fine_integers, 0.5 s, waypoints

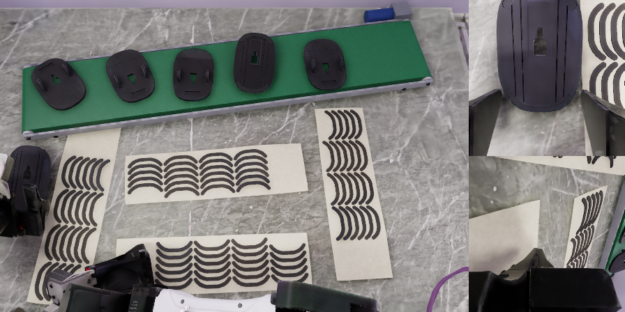R 167 153 36, 63 34 -70, 72 10 69, 0. L 256 380 27, 81 -7 -59, -9 -100 0, 85. Camera 2 -5 863, 39 -1 -92, 3 -100 2
16748,15345,3564,16309,20759,10169,0,25600,37967,2688,27631,-1233,14115,8525

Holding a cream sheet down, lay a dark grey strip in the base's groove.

16036,15179,1536,15656,21553,9783,0,26578,38222,10406,27467,-2188,15946,8599
